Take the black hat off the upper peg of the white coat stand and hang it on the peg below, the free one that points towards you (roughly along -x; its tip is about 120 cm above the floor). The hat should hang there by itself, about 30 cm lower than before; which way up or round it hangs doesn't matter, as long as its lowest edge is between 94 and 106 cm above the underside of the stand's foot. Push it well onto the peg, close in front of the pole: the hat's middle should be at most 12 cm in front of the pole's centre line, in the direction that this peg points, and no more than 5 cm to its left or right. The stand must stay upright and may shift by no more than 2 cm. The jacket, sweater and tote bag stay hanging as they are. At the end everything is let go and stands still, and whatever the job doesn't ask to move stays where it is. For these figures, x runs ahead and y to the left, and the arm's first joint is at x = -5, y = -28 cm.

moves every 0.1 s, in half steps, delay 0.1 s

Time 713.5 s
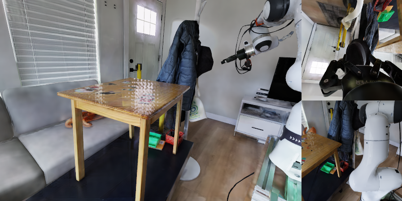C518 R640514555427546550450512414087e643449416

R498500505
R498500505
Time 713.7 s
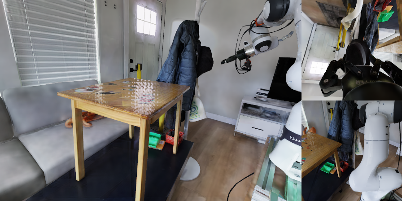C518 R639514555426546549450512414087e643449416

R501500506
R503500505
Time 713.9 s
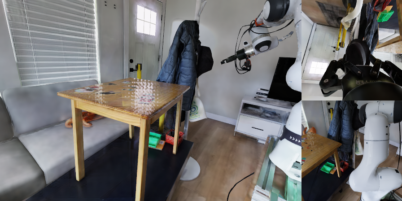C518 R639514555426546549450512414087e643449416

R503500505
R503500505
R503500505
R503500505
R503500505
R503500505
R500500504
R500500504
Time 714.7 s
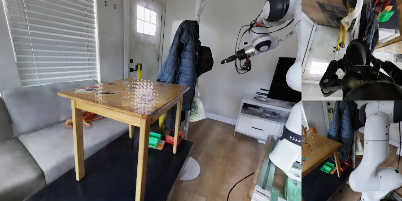C518 R639514555427546550449512414087e642449416

hold
hold
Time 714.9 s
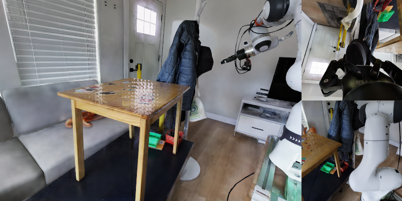C518 R639514556427546550449512415087e642449416

hold
hold
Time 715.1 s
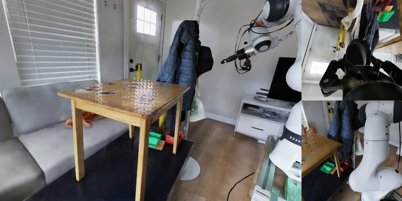C518 R639513556427546550449512415087e642449416

hold
hold
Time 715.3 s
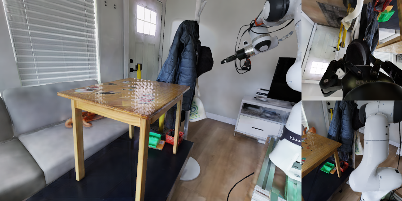C518 R639513556427546550449512415087e642449416

done
